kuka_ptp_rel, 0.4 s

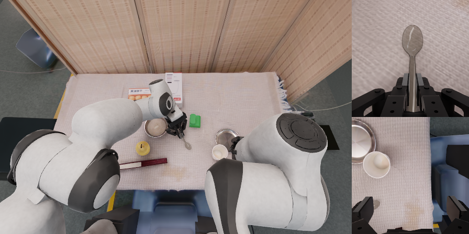R joints 0 -40 0 -153 0 112 44, 326 -249 307, -3 0 -100, -100 -2 3, 85. L joints -18 42 -3 -99 -33 117 96, 500 -63 30, -46 -38 -81, -64 77 0, 8. Camera 242 -72 862, 40 5 -92, 9 -100 -2

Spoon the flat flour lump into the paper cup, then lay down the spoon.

R: PTP_REL {A1 2.21, A2 5.57, A3 -0.89, A4 1.26, A5 4.34, A6 4.39, A7 -1.85}
R: GRIP(71.0)
L: PTP_REL {A1 -0.67, A2 -14.32, A3 2.82, A4 -16.43, A5 -2.08, A6 12.51, A7 -10.60}
L: GRIP(0.0)
